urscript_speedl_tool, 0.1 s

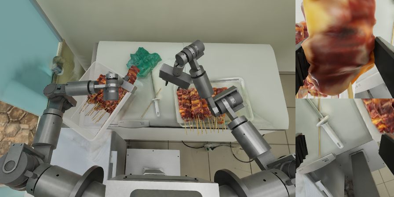R 139 993 415, 0 100 0, 89 0 -46, 66. L -134 1071 447, 11 96 24, 86 3 -50, 51. Camera 1310, 0 95 32, 100 0 0

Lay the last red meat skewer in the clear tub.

speedl(in_tool([0.000, 0.000, 0.000, 0.00, 0.00, 0.00]), a=5) # right
rq_move(82) # right
speedl(in_tool([-0.184, -0.329, -0.030, 0.12, 0.00, 0.11]), a=5) # left
rq_move(138) # left
